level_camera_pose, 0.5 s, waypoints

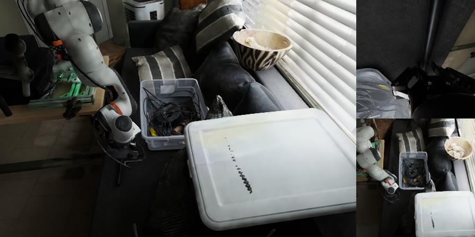R -305 919 807, -24 89 38, -97 -23 -9, 42. Camera 624, 0 66 75, 100 0 0
R424730452476589538403477491042

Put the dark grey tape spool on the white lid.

R431693441476589539405470510042
